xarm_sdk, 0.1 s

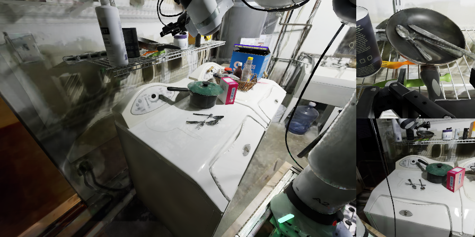R 799 18 414, 87 25 -42, 28 -96 0, 86. Camera 83 476 483, 64 -49 -58, -60 -80 2
arm.set_servo_cartesian([798.5, 18.0, 414.2, -179.6, -64.9, 15.8])
arm.set_gripper_position(834)

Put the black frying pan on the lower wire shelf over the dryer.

arm.set_servo_cartesian([746.4, 8.1, 423.8, -178.9, -62.9, 15.6])
arm.set_gripper_position(849)
